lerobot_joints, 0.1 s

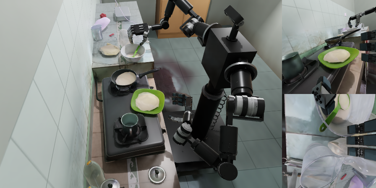R joints 55 41 -129 -108 135 -71 -21, 462 -620 331, -2 -20 -98, -83 55 -10, 66, tips -112 -56 137, -124 -131 138, -99 -150 138, -75 -169 130. L joints -80 -23 -87 124 -123 -66 -28, 305 179 270, 92 -30 -27, -21 -93 30, 114, tips -110 43 144, -162 175 129, -134 194 130, -107 213 121. Camera 599 1029 1310, -7 -70 -71, -99 10 0
{"right_j1.pos": 54.9, "right_j2.pos": 41.3, "right_j3.pos": -129.0, "right_j4.pos": -108.4, "right_j5.pos": 134.8, "right_j6.pos": -70.5, "right_j7.pos": -20.7, "right_grip.pos": 58, "right_thumb_x.pos": -111.7, "right_thumb_y.pos": -56.0, "right_thumb_z.pos": 136.9, "right_index_x.pos": -124.4, "right_index_y.pos": -131.1, "right_index_z.pos": 137.7, "right_middle_x.pos": -99.3, "right_middle_y.pos": -150.0, "right_middle_z.pos": 137.8, "right_ring_x.pos": -74.9, "right_ring_y.pos": -168.8, "right_ring_z.pos": 130.4, "left_j1.pos": -80.2, "left_j2.pos": -22.8, "left_j3.pos": -87.0, "left_j4.pos": 123.6, "left_j5.pos": -123.0, "left_j6.pos": -66.5, "left_j7.pos": -28.2, "left_grip.pos": 100, "left_thumb_x.pos": -110.3, "left_thumb_y.pos": 42.5, "left_thumb_z.pos": 143.7, "left_index_x.pos": -161.6, "left_index_y.pos": 175.0, "left_index_z.pos": 128.8, "left_middle_x.pos": -134.0, "left_middle_y.pos": 194.3, "left_middle_z.pos": 129.6, "left_ring_x.pos": -107.4, "left_ring_y.pos": 212.9, "left_ring_z.pos": 121.1}

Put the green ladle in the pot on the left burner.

{"right_j1.pos": 50.4, "right_j2.pos": 51.7, "right_j3.pos": -127.1, "right_j4.pos": -108.6, "right_j5.pos": 139.5, "right_j6.pos": -62.3, "right_j7.pos": -21.3, "right_grip.pos": 57, "right_thumb_x.pos": -111.6, "right_thumb_y.pos": -55.7, "right_thumb_z.pos": 137.1, "right_index_x.pos": -124.8, "right_index_y.pos": -131.7, "right_index_z.pos": 137.7, "right_middle_x.pos": -99.6, "right_middle_y.pos": -150.5, "right_middle_z.pos": 137.8, "right_ring_x.pos": -75.1, "right_ring_y.pos": -169.0, "right_ring_z.pos": 130.4, "left_j1.pos": -80.2, "left_j2.pos": -22.8, "left_j3.pos": -87.0, "left_j4.pos": 123.6, "left_j5.pos": -123.0, "left_j6.pos": -66.5, "left_j7.pos": -28.2, "left_grip.pos": 100, "left_thumb_x.pos": -110.1, "left_thumb_y.pos": 42.7, "left_thumb_z.pos": 143.7, "left_index_x.pos": -161.6, "left_index_y.pos": 175.0, "left_index_z.pos": 128.7, "left_middle_x.pos": -133.6, "left_middle_y.pos": 193.8, "left_middle_z.pos": 129.8, "left_ring_x.pos": -107.0, "left_ring_y.pos": 212.3, "left_ring_z.pos": 121.4}
